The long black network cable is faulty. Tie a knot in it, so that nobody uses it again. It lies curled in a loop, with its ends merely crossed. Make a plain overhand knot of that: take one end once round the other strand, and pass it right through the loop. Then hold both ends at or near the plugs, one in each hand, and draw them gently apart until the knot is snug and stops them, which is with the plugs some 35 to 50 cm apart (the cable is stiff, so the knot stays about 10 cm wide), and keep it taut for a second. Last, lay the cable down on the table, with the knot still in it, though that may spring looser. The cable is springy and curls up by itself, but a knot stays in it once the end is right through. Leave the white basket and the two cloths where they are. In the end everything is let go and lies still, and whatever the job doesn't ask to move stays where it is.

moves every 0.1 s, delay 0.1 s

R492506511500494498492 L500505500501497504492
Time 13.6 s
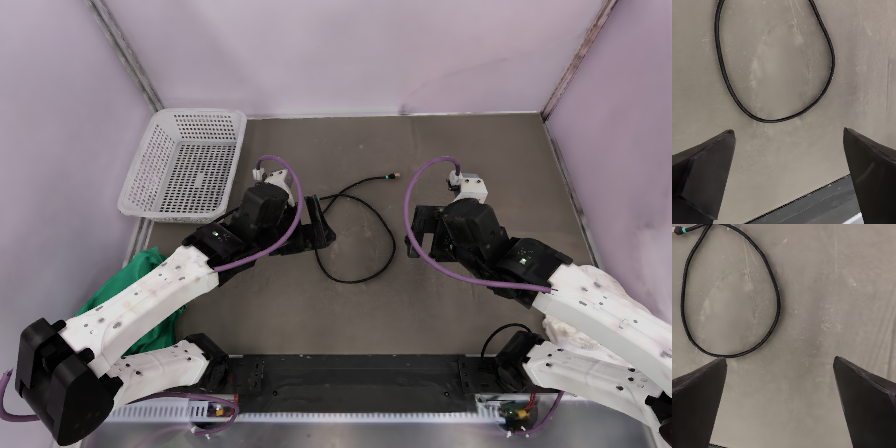C561 R542671333479563575597522508085 L484673335543568559587452491085

R483511522500488496492 L500510501503494507492
R480512526501486496494 L500512501503493508494
R474509532503483497492 L498516503504490510492
R469502536506480499493 L496516507505488511492
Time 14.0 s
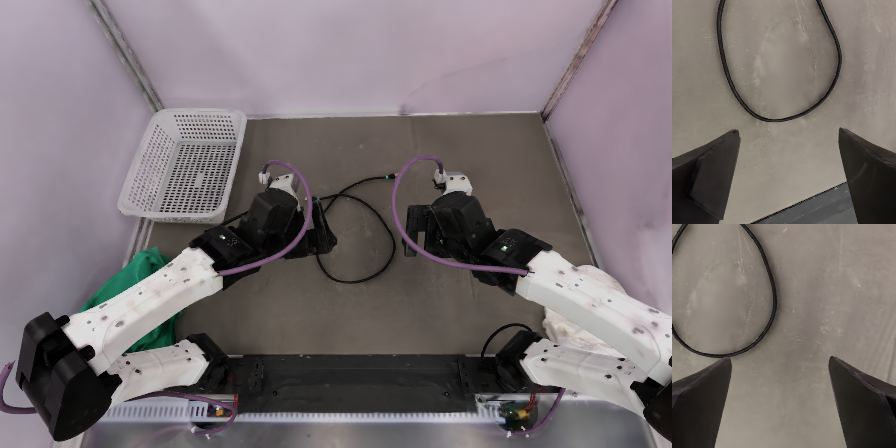C561 R540678337478569569597517515076 L485676334539569561590457491077

R470498535507482500495 L496513507505488509495
R467495539508480501492 L496513508506487509492
R464488543510479502492 L495512509507486510492
R466484543510481503494 L496510509507488509494
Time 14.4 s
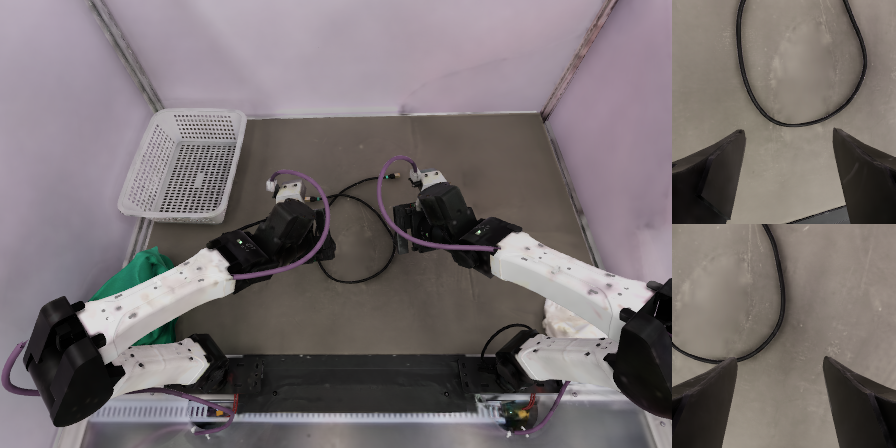C561 R534686344471572563595512529066 L484681334527571565595468497066

R465488543510480502492 L497511509508487509492
R465491543509479501493 L496510510509486509492
R468490540509481501495 L497507510508487508494
R467492542509480501492 L497508510508487508492
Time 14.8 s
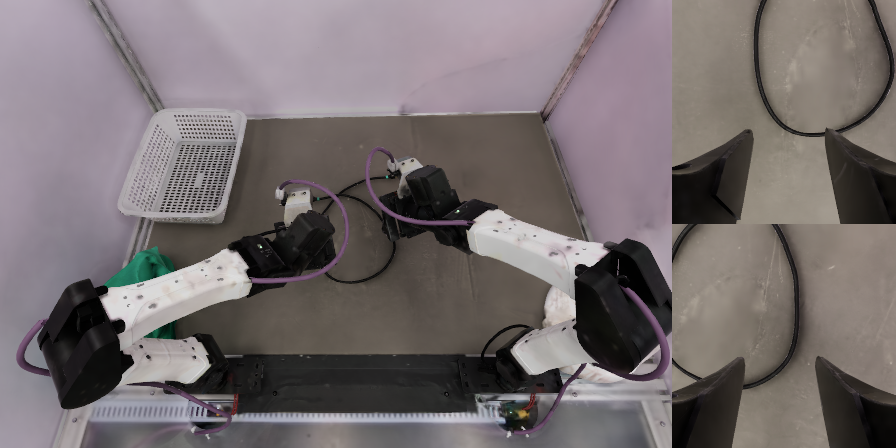C561 R527689353462572558589510545056 L484686334514571569598479502056

R467493542509479500492 L496507511509486508492
R469491540508481501494 L498503510509487507495
R469494540508480500492 L499503510510487508492
R471494537507481500492 L499500510510488507492
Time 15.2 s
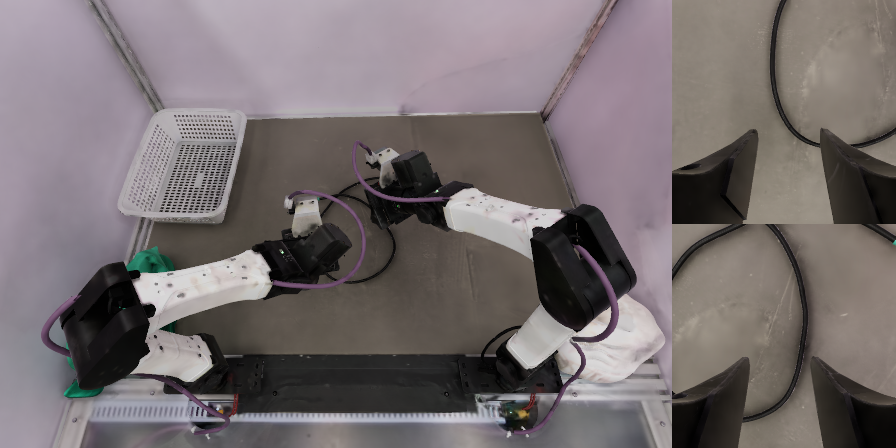C561 R520693363455573551580507560047 L483692334501570572599489510048

R472494536507481500495 L500498511510488507494
R479493526506486501500 L499494510509490505500
R484494520504488500493 L499492509508491504492
R486494517504489500492 L498492508508492504492
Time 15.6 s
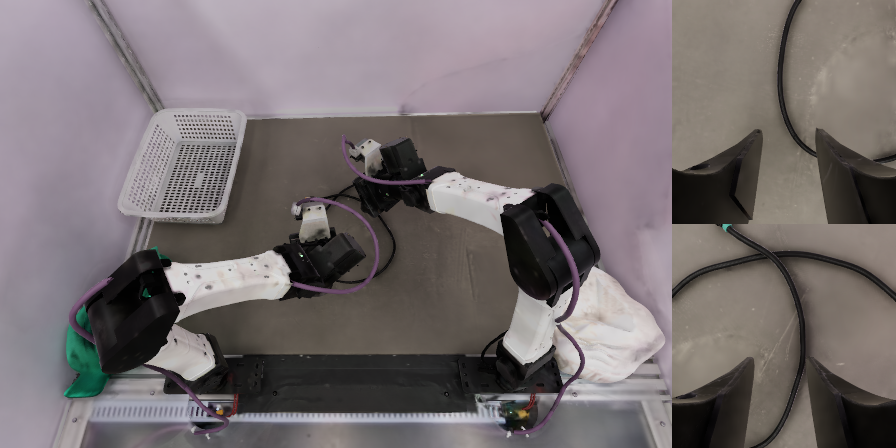C561 R513696371450573547571504571040 L484695335491566574599496516040

R485493520504490500494 L499493508507492504495
R487494518503491501500 L499494507507493505500
R489495515502492501500 L499494507506494504500
R489493514502492501500 L499493506506494504500
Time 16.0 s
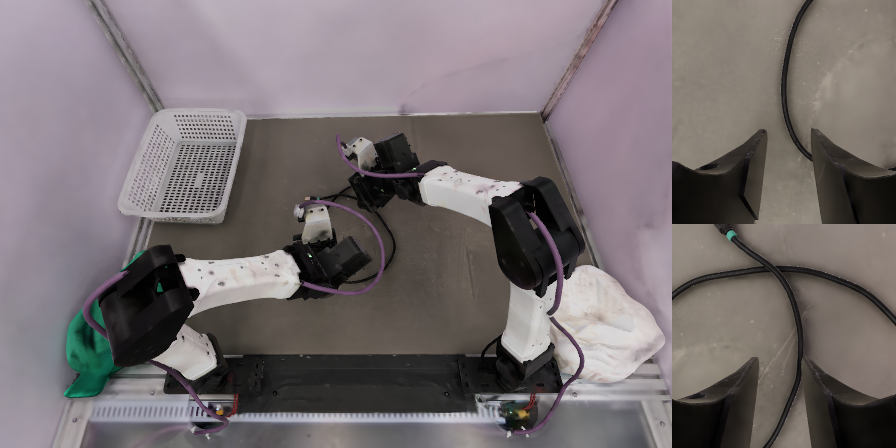C561 R510697375447573543565502576034 L483696335485564576598499520034

R490493514503493501500 L499492506506495503500
R489493514503493501500 L500492506506495503500
R490493513503493501500 L500493506506495503500
R491492512502495502500 L500492506506496503500
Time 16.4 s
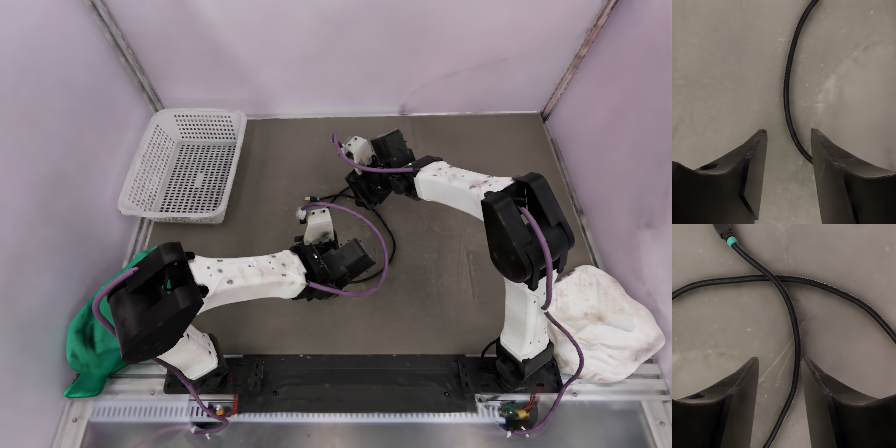C561 R508698377446574541561501579034 L483697335482563576597501523034

R493491509502496502500 L500491506505497503500
R495490508502497502500 L499490505505497502500
R495489507502498502500 L499489505505497502500
R495489508502498503500 L500490505505497501500
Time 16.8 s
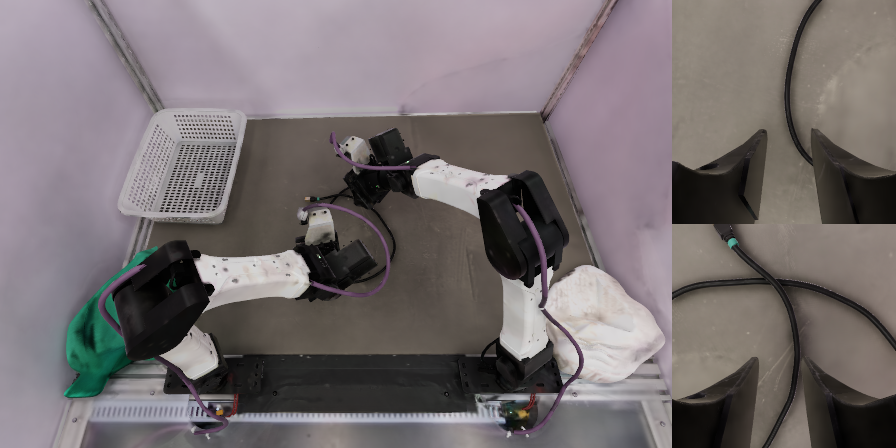C561 R508699377446574540560501580034 L483697336480562576597502524034

R495489508502498503500 L500491505504498501500
R495490507502498503500 L499495503503499501500
R497494504 L498498501
R498499501
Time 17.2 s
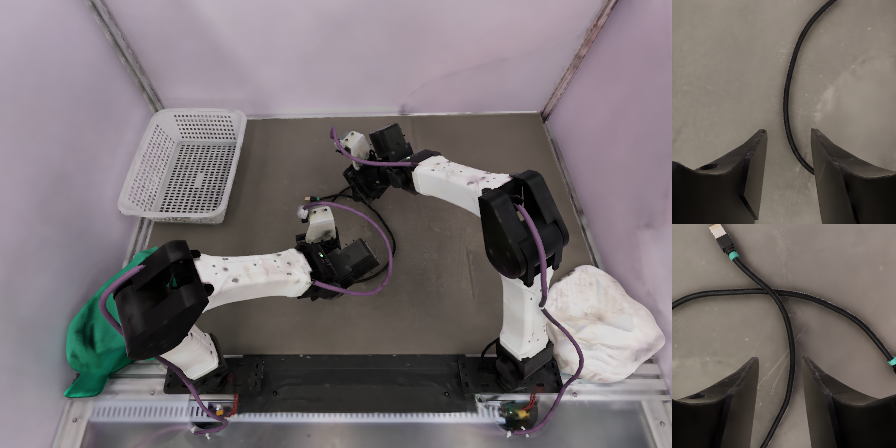C561 R507696379444572540559500581034 L483695337478558578597501526034

hold
hold
hold
hold
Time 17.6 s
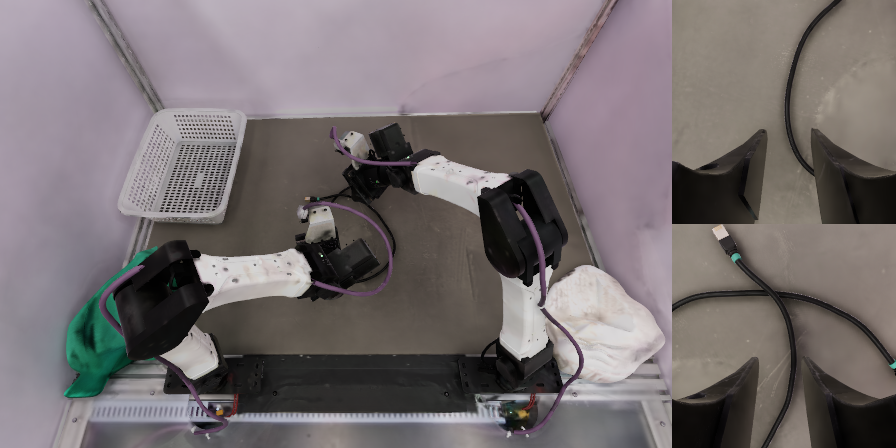C561 R506697379443572539558501582034 L483695337478558579597502526034

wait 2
R498509505 L500512503
R496518508 L500521506
R496519508 L500522507
R496521509 L498525506
R495515509 L497522506
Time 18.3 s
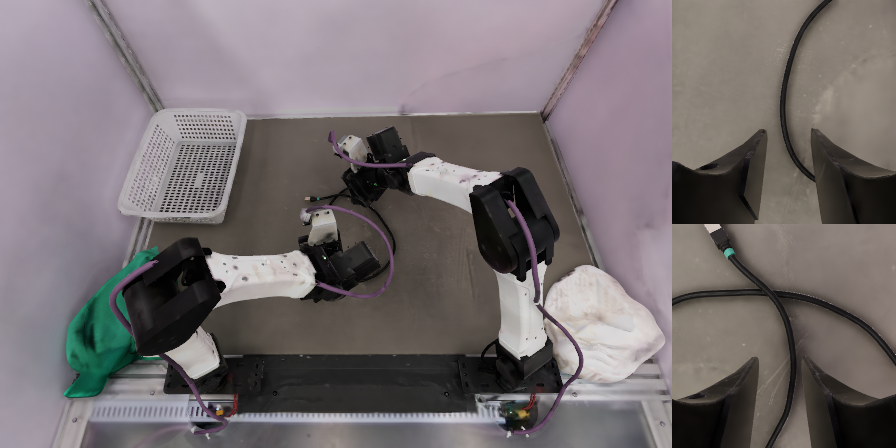C561 R506702380444574538558502582034 L484699338478558579597502526034

R495509510504500502500 L497519506499500499500
R496509509504499502500 L497519504
R497508507504499502500 L498518503
R498508505503500501500 L497517501
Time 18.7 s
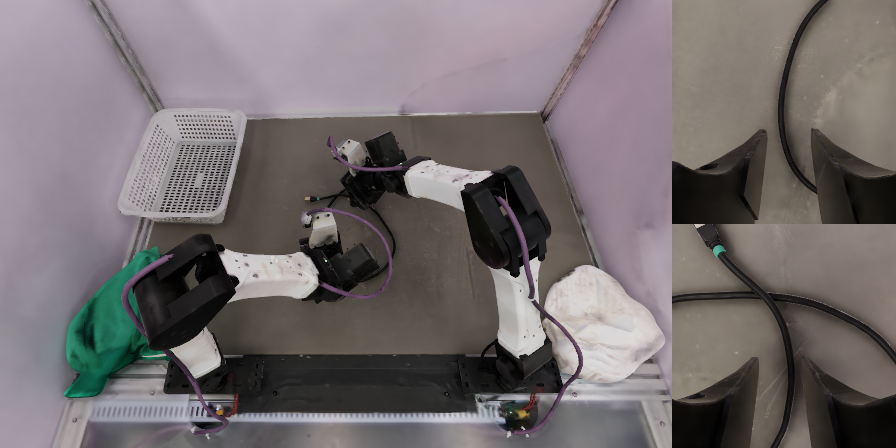C561 R505706381444574538558502582034 L484703339478557579596501526034

R499510503 L496517501
R499512501 L496516501
R500514500 L497515501
R500514499 L496515500
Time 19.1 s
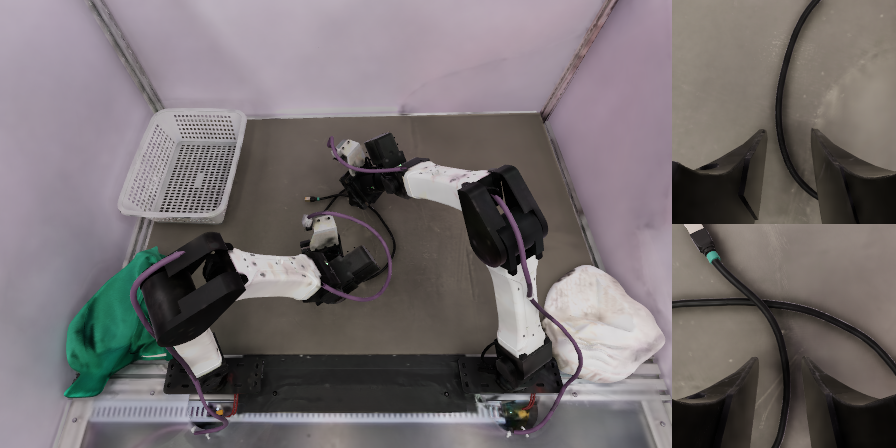C561 R505708383443572539557501582034 L484706339478557579597501526034

R501513498 L496514500
R502512497 L495511500
R502511496 L495509500
R503511495500500500466 L495507500498500501466
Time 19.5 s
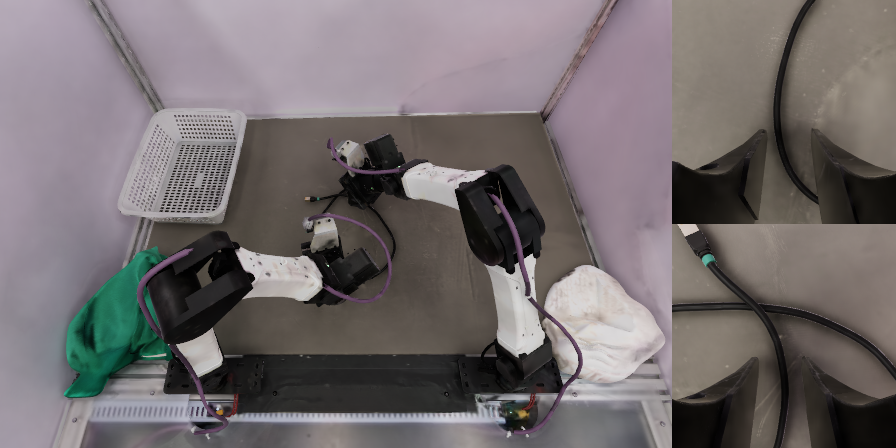C561 R504708384443572540557500582034 L485708339478557579597501526034

R503511495499500499466 L495507500498500501466
R503512494499500499480 L495507500498500501479
R503511494499500499495 L495506499
R503511494499500499495 L497505499
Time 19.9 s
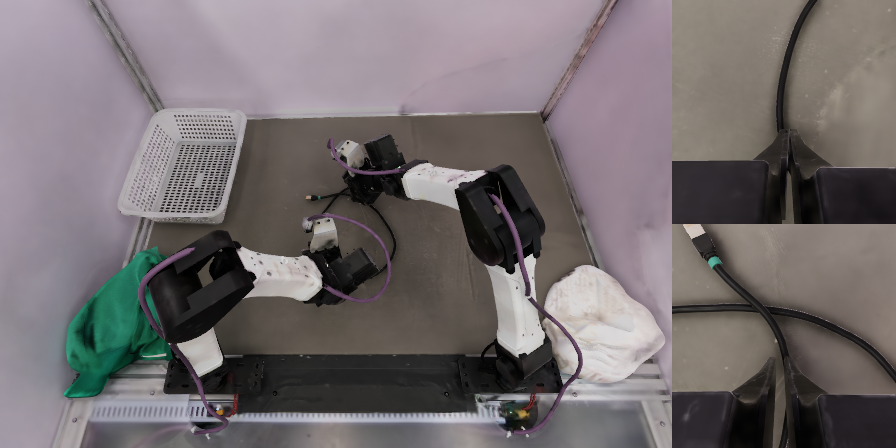C561 R504709384442571540557500582006 L484709340477557579596501527000

R503508495499500499495 L500503499
R502505497 L502501499
R502505497
R502504497
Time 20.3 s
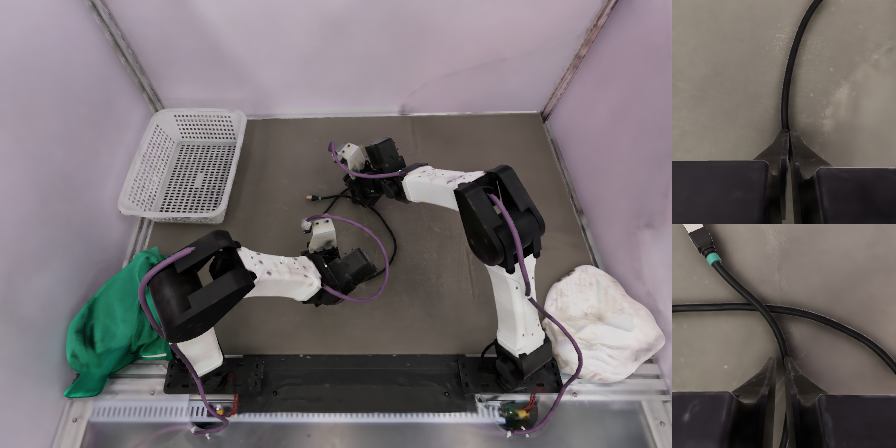C561 R504710383442571540557500582006 L483710339478558578596502526000

R502504497
R502504497
R502503497
R502503497
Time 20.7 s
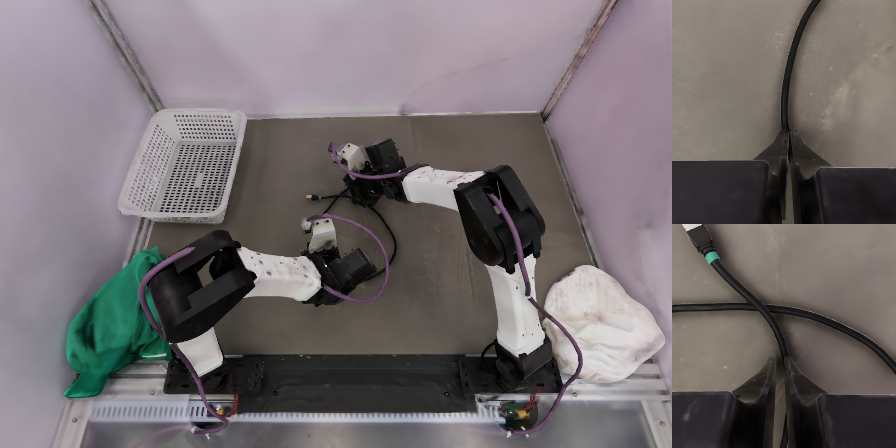C561 R504710383442571541557500582006 L483710339478558578596502526000

R502503497
R502503497
R502503497
R502503497
R502503498
R502503498
R502503498
R502503498
R502502498 L500500500500500500528
R502502498 L500500500500500500528
R502502498 L500500500500500500523
R501502498
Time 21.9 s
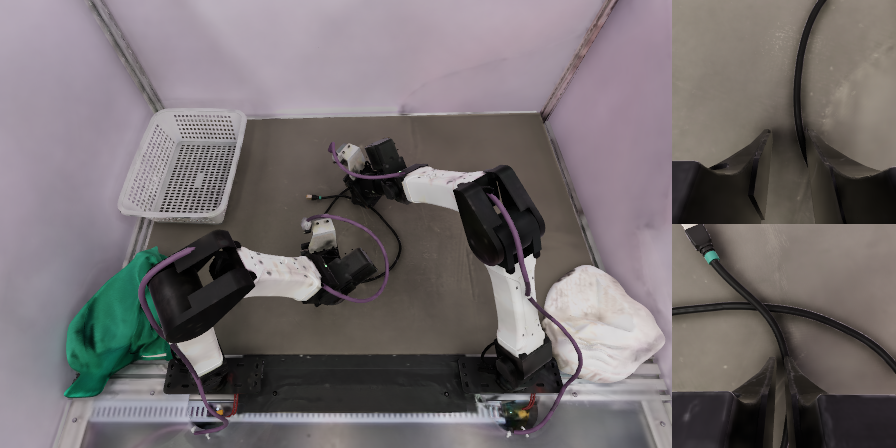C561 R504710383442571541557500582006 L483710339478558578596502526026

R501502498
R501502499
hold
L500502500
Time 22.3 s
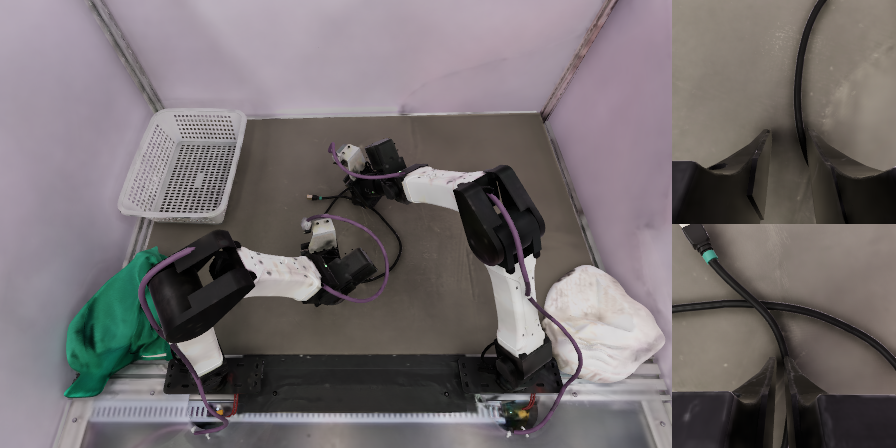C561 R505711383443571540557500582006 L483710339478558578596502526027

L499505500
L499507499
L499508499
L499507499
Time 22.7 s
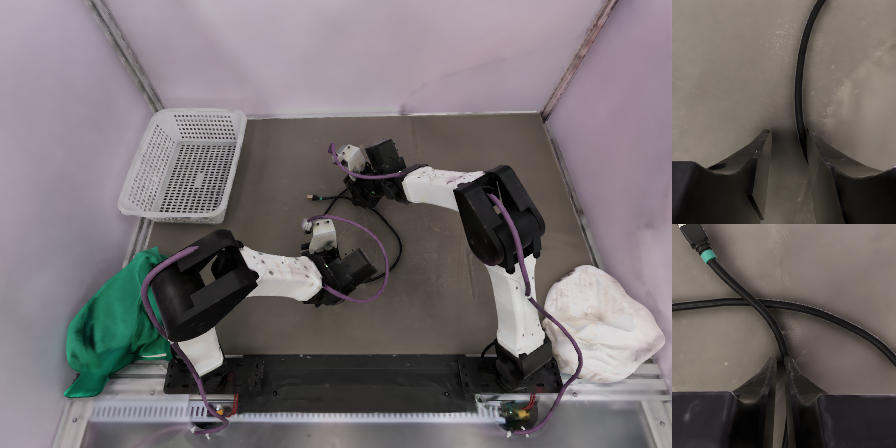C561 R505711383443572540557500582006 L483711339477558578596502526027

L498506499
L498506499500500500472
L498506498499500500472
L498506498499500501483
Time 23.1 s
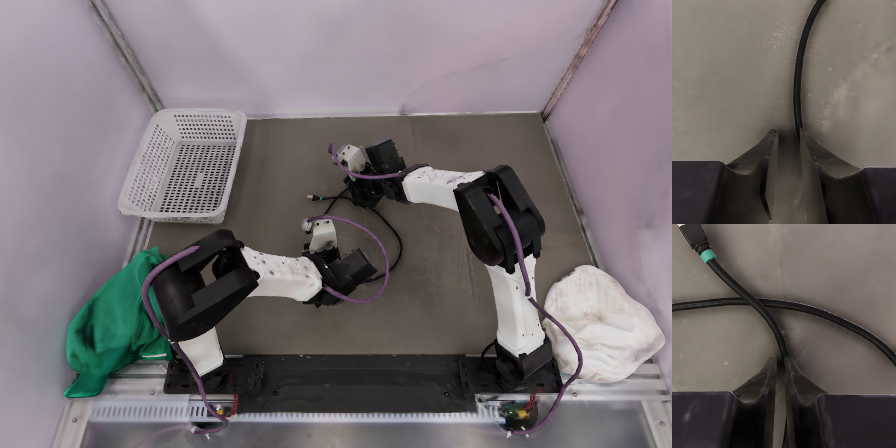C561 R505711382443572540557500582006 L484711340478558579596501526008

L497506497
L497506497
L497506497
L496506497
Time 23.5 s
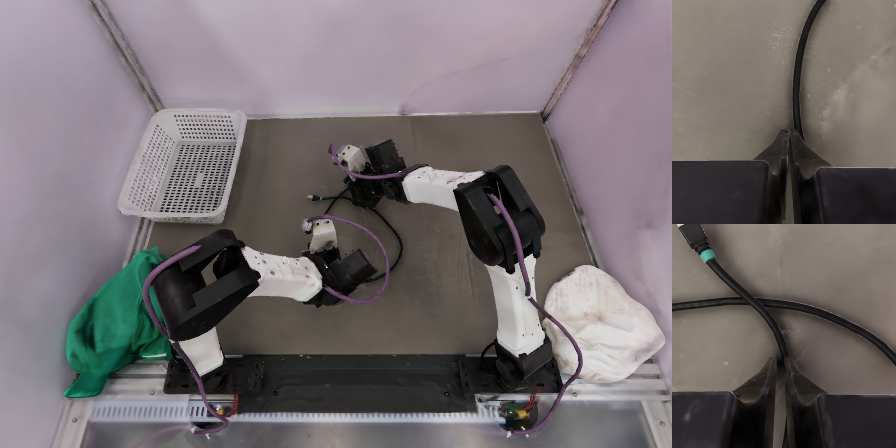C561 R505711382443572539557500582006 L484711340478557579596501527000

L497506497
L497506496
L497506496
L497506496
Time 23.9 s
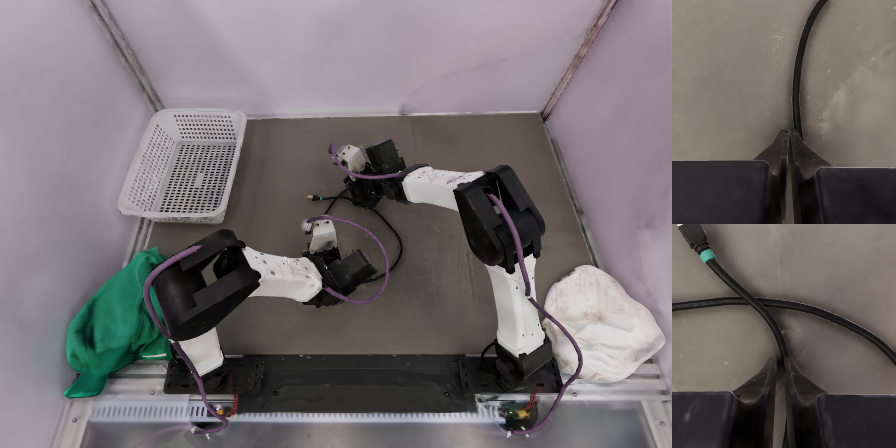C561 R505711382443572539557500582006 L484711340478556579596500527000

L497506496
L497506496
L497506496
L497506496
L497506496
L497506496
L497506496
L497506496
L498496498
L500486500
L505483501497499501520
L512480502498497500520
L512480504499497499533
L511483505501497498518
L506487503501498498512
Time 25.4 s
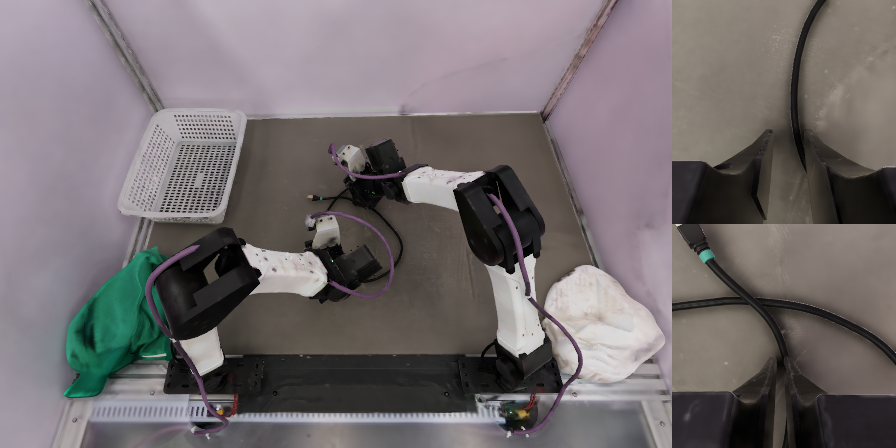C561 R505711382443572539557500582006 L484709340475559577596504528029

L506488503502499498500
L507487504502499498500
L507487504502499498500
L507488504502499497500
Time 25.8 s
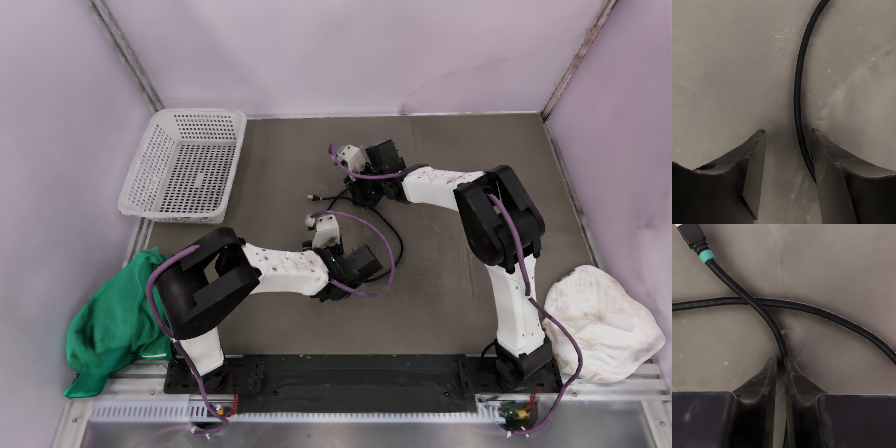C561 R505711382443572539557500582006 L484708340474559576596505529035

L506493504503500497500
L503498502
L502503502
L503507502
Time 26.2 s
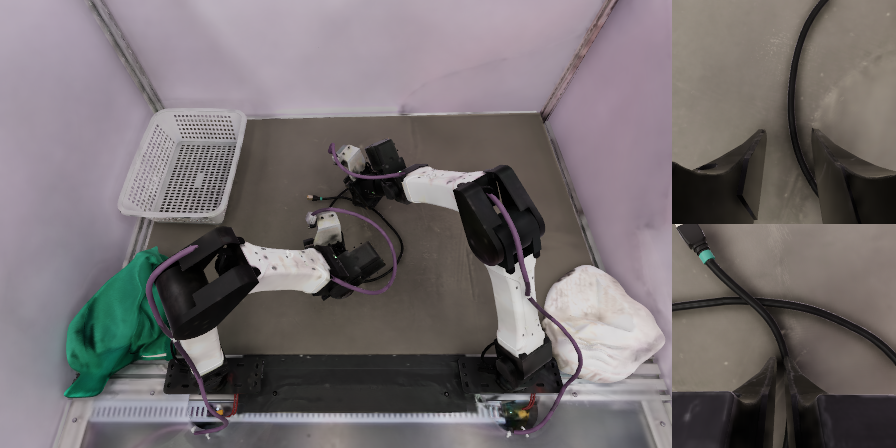C561 R505711382443572539557500582006 L485707340474559576595504530035

L502508502
L501511501
L499512500
L498514499
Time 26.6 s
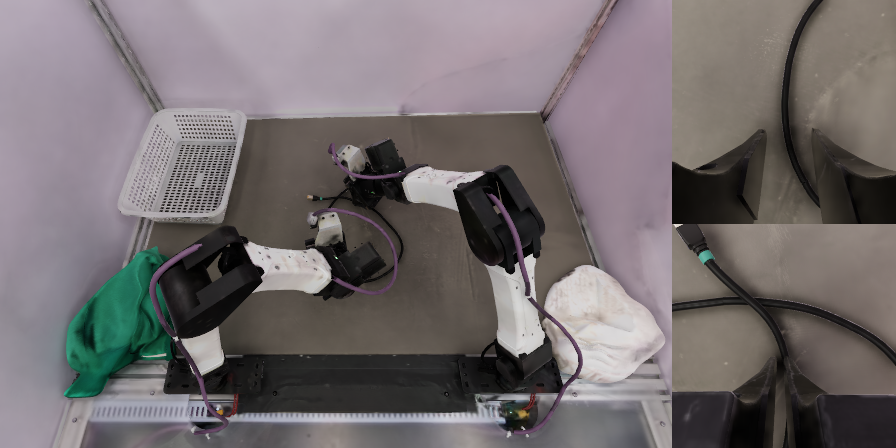C561 R505711382443572539557500582006 L486708341475559577595502530035

L497512499
L497512499
L498511499
L498509499
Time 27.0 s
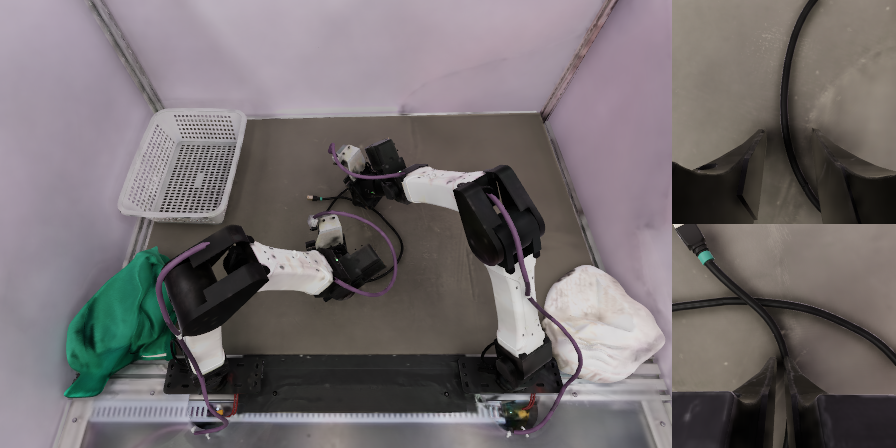C561 R505711382443572540557500582006 L487710341475559577595502530035

L497508499
L496508498500500501464
L495508497500500502464
L495508497500500502478
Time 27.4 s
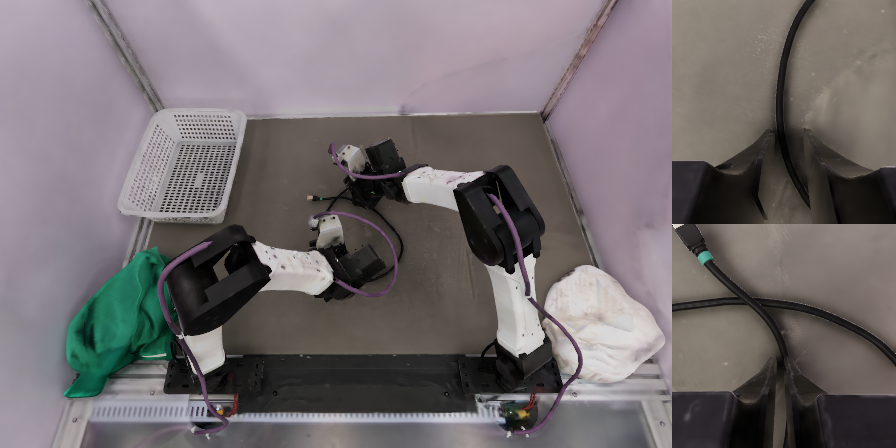C561 R505711383443572540557500582006 L487711342476558578595500530014

L494508497499500502494
L494508497499500502494
L494508497499500502494
L494508497
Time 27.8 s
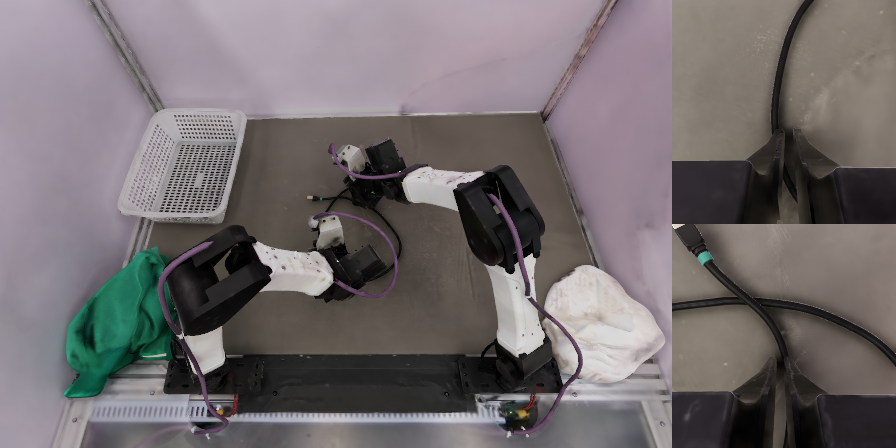C561 R505711383443572540557500582006 L487711342476557578595500530006

L494508497
L494508497497500502494
L494508497497500502494
L495508497497500502494
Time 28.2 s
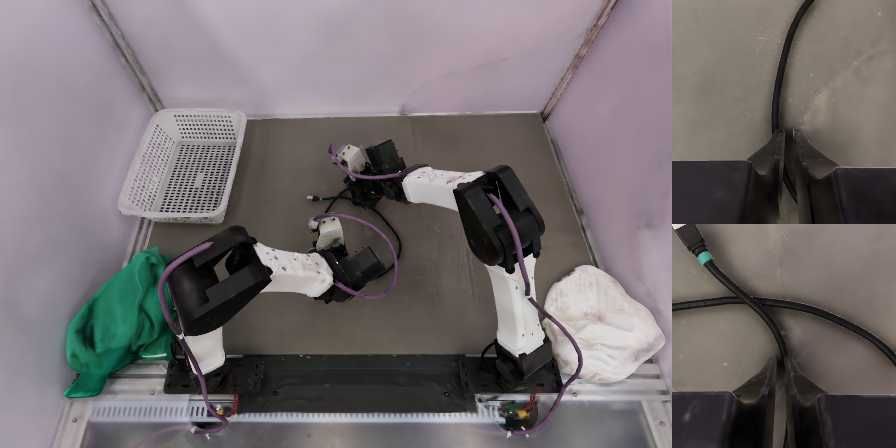C561 R505711383443572540557500582006 L487711342476556579595499530006

L495508496497500502494
L495508496497500502494
L494508497497500502494
L494508497497500502494
L494508497497500502494
L495508496497501502494
L495508496497501502494
L495508496496501502494
L495508496496501503494
L495508496496501503494
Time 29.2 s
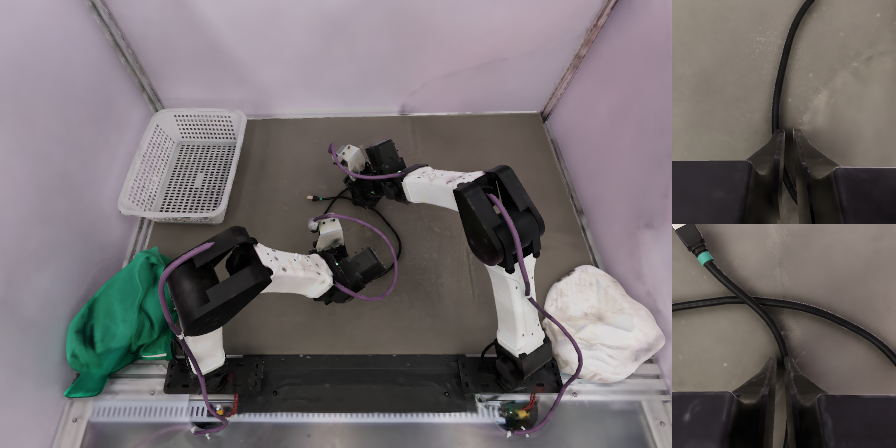C561 R505711383443572540557500582006 L487711342476556580595498530006

R501492499 L497500496496502503494
R501484499 L498491497496504502494
R501480500 L499487498496506502494
R502476500 L501483500496507502494
R503475502501501501495 L504484503497514501494
R503474504502503501495 L506485506498520500494
